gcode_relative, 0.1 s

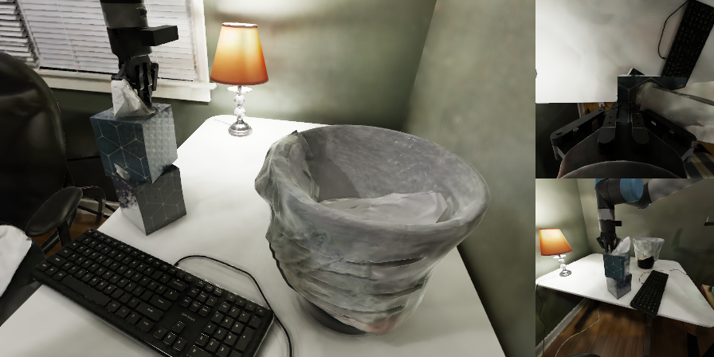R 657 73 256, 0 0 -100, -98 -19 0, 17. Camera 174 -424 481, 78 33 -53, 40 -91 2

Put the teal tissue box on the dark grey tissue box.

G91 G1 X0.0 Y0.0 Z0.0 A0.0 B0.0 C0.0 S0.0
